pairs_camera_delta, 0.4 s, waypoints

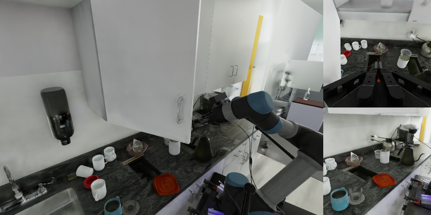R 168 62 739, -58 28 76, 72 -26 64, 1. Camera 852, 0 -93 -37

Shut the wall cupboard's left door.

position x=-24 y=+39 z=-130 rotation rx=+0.8 ry=-12.7 rz=-4.2 grip=-1
